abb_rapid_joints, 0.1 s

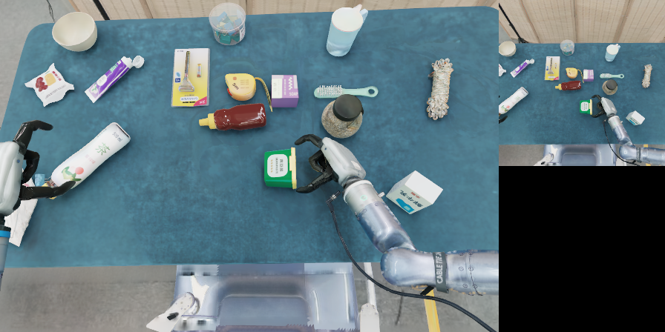R joints 36 -101 12 -89 -47 57 3, 382 -86 50, 0 93 -37, 100 0 -1, 102, tips -34 70 129, -42 160 127, -41 81 83, -51 85 62, -65 76 51. L joints -6 -66 -5 -111 81 90 16, 338 355 227, 55 -39 -74, 83 26 49, 90, tips -17 72 137, -10 152 144, 11 77 95, 23 85 78, 40 86 69. Camera 150 0 715, 33 4 -94, 1 -100 -4
T_ROB_R: MoveAbsJ [36.4,-101.4,12.4,-88.6,-47.5,57.3,2.6], vmax, fine, tool0;
T_ROB_R: g_MoveTo 102.0;
T_ROB_R: Set_thumb [-33.8,70.1,129.0];
T_ROB_R: Set_index [-42.4,160.5,127.4];
T_ROB_R: Set_middle [-41.4,81.3,83.0];
T_ROB_R: Set_ring [-51.5,84.7,62.1];
T_ROB_R: Set_little [-65.2,75.9,50.8];
T_ROB_L: MoveAbsJ [-6.0,-66.4,-4.9,-111.0,81.3,90.0,16.2], vmax, fine, tool0;
T_ROB_L: g_MoveTo 90.1;
T_ROB_L: Set_thumb [-17.3,72.1,136.6];
T_ROB_L: Set_index [-10.4,151.6,144.5];
T_ROB_L: Set_middle [10.6,76.7,95.3];
T_ROB_L: Set_ring [23.4,84.6,77.6];
T_ROB_L: Set_little [39.6,86.2,68.6];

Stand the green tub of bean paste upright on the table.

T_ROB_R: MoveAbsJ [36.6,-102.6,12.3,-87.8,-47.6,57.5,2.4], vmax, fine, tool0;
T_ROB_R: g_MoveTo 101.4;
T_ROB_L: g_MoveTo 94.9;
T_ROB_L: Set_thumb [-17.3,72.7,136.3];
T_ROB_L: Set_index [-10.2,151.0,144.6];
